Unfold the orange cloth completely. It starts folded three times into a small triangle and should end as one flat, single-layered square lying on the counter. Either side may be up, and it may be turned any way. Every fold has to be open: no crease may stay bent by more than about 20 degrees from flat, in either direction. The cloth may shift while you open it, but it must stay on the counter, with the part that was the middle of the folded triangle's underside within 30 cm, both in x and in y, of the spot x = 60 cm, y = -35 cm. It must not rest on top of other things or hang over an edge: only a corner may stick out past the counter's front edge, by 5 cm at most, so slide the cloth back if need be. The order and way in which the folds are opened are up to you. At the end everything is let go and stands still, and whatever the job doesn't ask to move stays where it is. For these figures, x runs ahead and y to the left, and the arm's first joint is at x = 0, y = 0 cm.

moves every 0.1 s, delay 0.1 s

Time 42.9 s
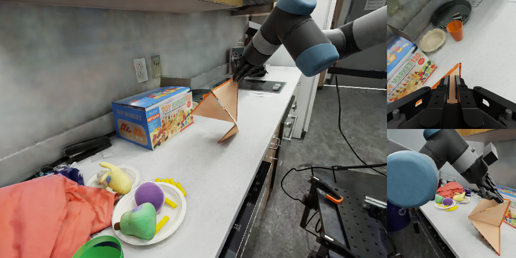C528 R538542426470569566595531511008

R502480485508499504491
R502480485509499504491
R502482487508499503491
R502482487508499503491
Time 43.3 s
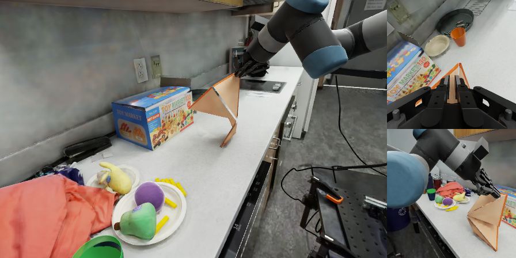C528 R539538423468564570594533513008

R502482486508499503491
R503482485508499504491
R503481484508499504491
R503481484509499504491
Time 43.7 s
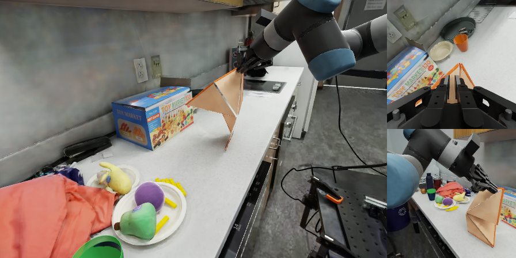C528 R540533420466558574592535516008

R503481484509498504491
R502483486508499503491
R503484486508499504491
R503484485508499504491
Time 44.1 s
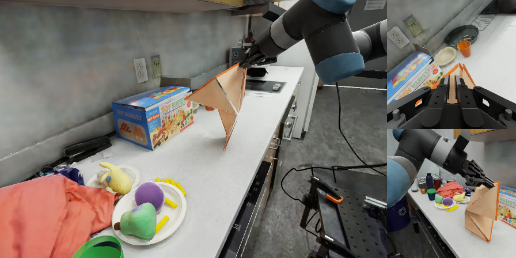C528 R541528417463551578591536519008

R503483484508499504491
R503482483508498504491
R503482483508498504491
R504482483508498504491
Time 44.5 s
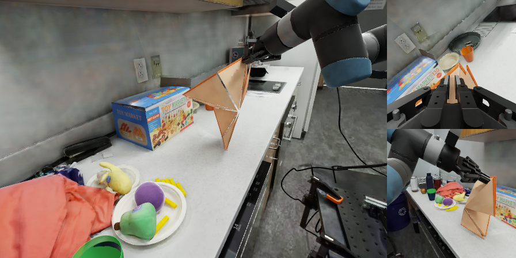C528 R542524413461544581590538522008

R503484485507499504491
R502489489505499503491
R501493493504500502491
R500496496
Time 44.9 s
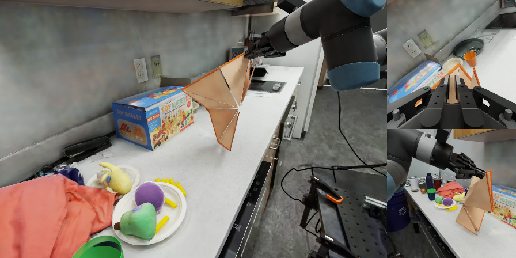C528 R543521410459539583589539525008

R499498497
R499499498
R498500498
R498501499
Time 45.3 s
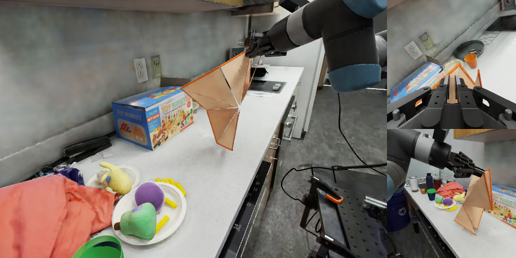C528 R543520409459538583588539525008

hold
hold
hold
hold
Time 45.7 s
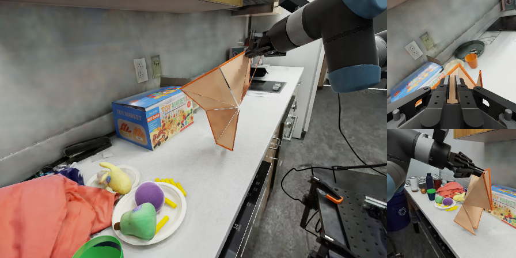C528 R543520409459537583588539526008

hold
hold
hold
hold
